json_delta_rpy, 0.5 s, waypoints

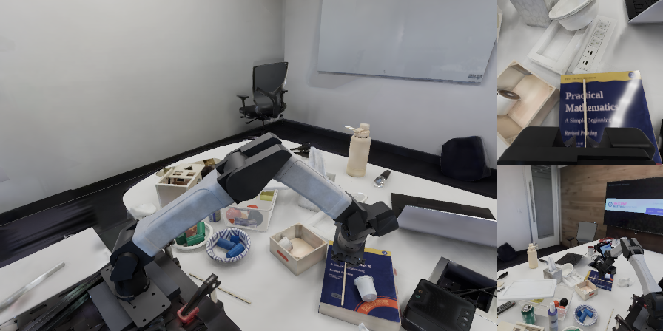R 454 -263 81, 54 25 -80, 36 -93 -5, 16. Camera -105 -469 663, 63 63 -44, 69 -72 -4

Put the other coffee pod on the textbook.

{"arm": {"position": {"x": 4.8, "y": 68.6, "z": 82.4}, "rotation": {"roll": 3.2, "pitch": 8.2, "yaw": -11.0}, "grip": 0.63}}
